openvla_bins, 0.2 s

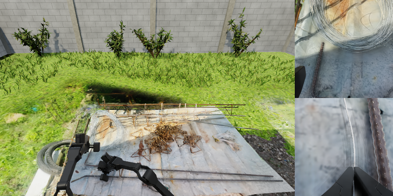R -346 576 1279, -56 49 67, 15 -73 66, 0. L -420 347 1160, -2 13 99, 100 -1 2, 86. Camera 1193, 0 -84 -54

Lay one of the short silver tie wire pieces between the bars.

128 127 128 129 128 126 0 128 128 128 128 128 128 255
